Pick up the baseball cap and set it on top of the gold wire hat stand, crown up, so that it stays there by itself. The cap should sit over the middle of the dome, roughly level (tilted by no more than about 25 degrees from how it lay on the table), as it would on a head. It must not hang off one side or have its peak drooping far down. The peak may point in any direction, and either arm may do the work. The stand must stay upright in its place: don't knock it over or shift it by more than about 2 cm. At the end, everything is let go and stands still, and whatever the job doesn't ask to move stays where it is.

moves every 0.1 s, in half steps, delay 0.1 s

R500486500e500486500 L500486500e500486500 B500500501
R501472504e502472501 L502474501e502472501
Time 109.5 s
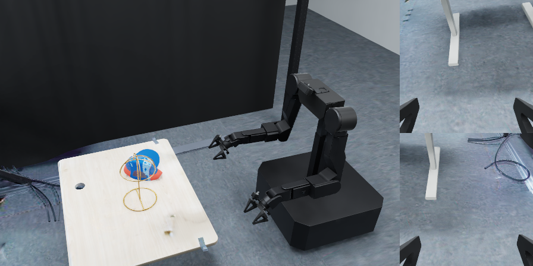C534 R516875740416552485474486595099e627850779 L561877606424554464467515593100e674851640

R501458504e502458501 L502460501e502458501
R501446503e502446501 L502448501e502446501
R501438503e502438501 L502438501e502438501
R501430503e502430501 L502430501e502430501
R499424502e500422500 L500424500e500422500
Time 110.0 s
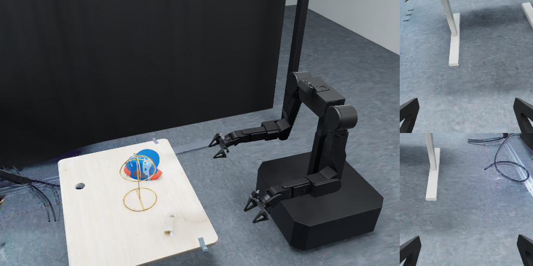C534 R516872740417553485474486595099e627848779 L561874607424555464467515593100e674848640

R498414499e501416498 L498418499e500414500
R498414499e503408499 L498418499e499408502
R497412501e503400499 L500418500e501400503
R498412499e503392497 L500418500e501392504
R498412499e504384495 L498418499e500384506
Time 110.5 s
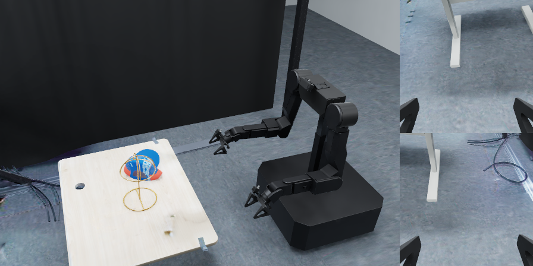C534 R516864740417554485474486596099e627844780 L562866607425555464466515593100e674844639

R496412499e505378491 L498418499e499378508
R496412501e506370489 L497416501e498370512
R494424498e506378487 L496428501e497376514
R494436498e507384485 L496442499e497384514
R496434499e508376484 L498440499e499376516
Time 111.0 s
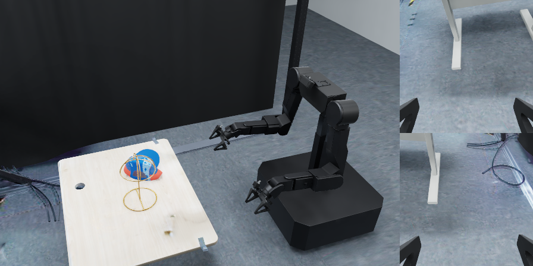C534 R516857740417553485474486595099e626840781 L562858607424555464467515593100e675840638

R498440499e508382484 L498444499e499382516
R496432499e509374484 L498436499e497374516
R498440499e509380484 L498444499e499380516
R496430499e509372484 L498436499e497372516
R496436499e509378484 L498442499e497378516
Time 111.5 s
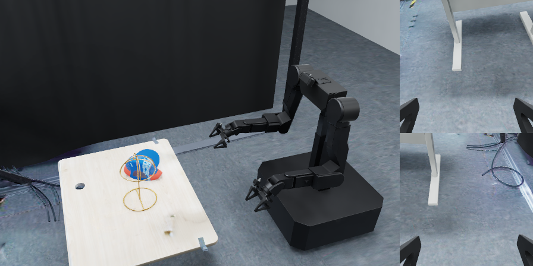C534 R517853740417554485474486595099e626836781 L562854607424555464467515593100e675837638

R496440499e509384484 L496448499e497384516
R496434499e509376484 L498440499e497376516
R498442499e509382484 L498444499e499382516
R496434499e509374484 L498436499e497374516
R496440499e508380484 L498444499e497380516
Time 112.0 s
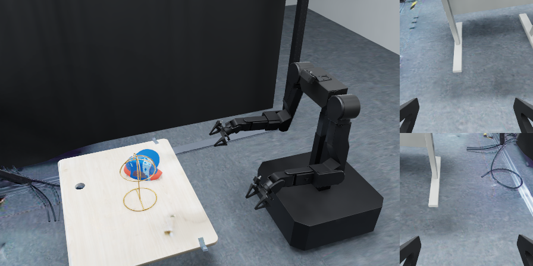C534 R516849740417553485474486595099e626832781 L562850607424555464467515593100e675832638

R496430499e509372484 L498436499e499372516
R496438499e509378484 L498442499e499378516
R496442499e509384484 L498448499e499384516
R496434499e509376484 L498440499e497376516
R498440499e508382484 L498444499e497382516
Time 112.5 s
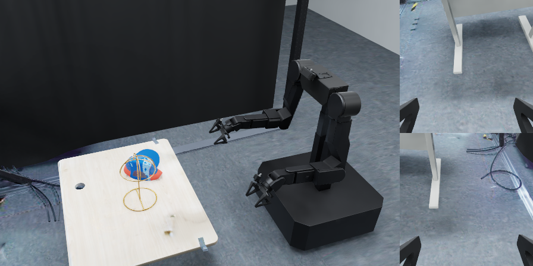C534 R516845740417553485474486595099e626828781 L562846607424554464467515593100e675829638

R496432499e509374484 L498438499e497374516
R496440499e508380484 L498444499e499380516
R496430499e509372484 L498436499e499372516
R496438499e509378484 L498444499e499378516
R496442499e509384484 L498448499e499384516
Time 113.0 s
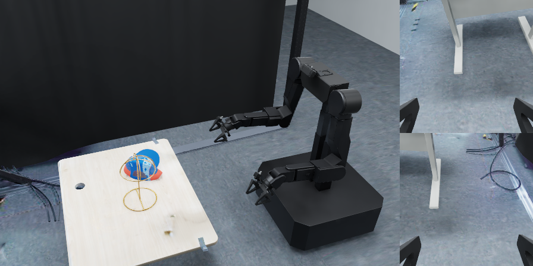C534 R517842740417554485474486595099e626825781 L562843607424555464467515593100e675825638

R496434499e509376484 L498440499e497376516
R498440499e509382484 L498444499e497382516
R496434499e509374484 L498436499e497374516
R496440501e509380484 L498444499e497380516
R496432499e509372484 L498436499e499372516
